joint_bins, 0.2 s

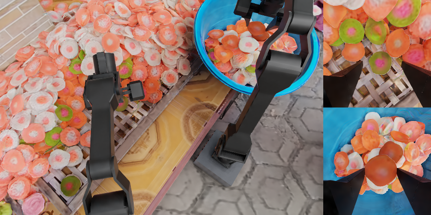R joints -68 116 120 -84 1 5, 155 -616 181, 5 -18 -98, -96 -29 0, 59. L joints -44 140 129 -55 -2 -4, 414 -160 59, 31 -25 -92, -64 -77 0, 74. Camera 97 -2 696, 24 -32 -92, -80 -60 0

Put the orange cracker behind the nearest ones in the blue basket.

119 148 145 127 127 134 164 128 128 128 128 128 128 220
